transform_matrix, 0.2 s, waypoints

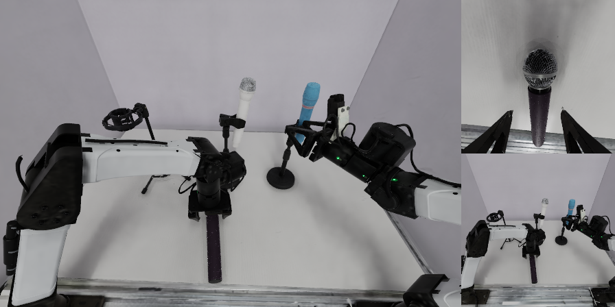R 344 -172 310, 78 62 4, -62 77 14, 73. L 227 63 68, 3 2 -100, 13 -99 -2, 72. Camera -90 6 592, 76 0 -65, 2 -100 1
right matrix: -0.054 -0.620 0.782 0.344 0.132 0.772 0.622 -0.172 -0.990 0.137 0.040 0.310; gripper: 0.073
left matrix: 0.991 0.128 0.026 0.227 0.127 -0.992 0.021 0.063 0.029 -0.017 -0.999 0.068; gripper: 0.072

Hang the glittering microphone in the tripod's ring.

right matrix: -0.055 -0.620 0.782 0.344 0.132 0.772 0.622 -0.172 -0.990 0.137 0.039 0.309; gripper: 0.072
left matrix: 0.991 0.128 0.031 0.227 0.128 -0.992 0.014 0.059 0.033 -0.010 -0.999 0.055
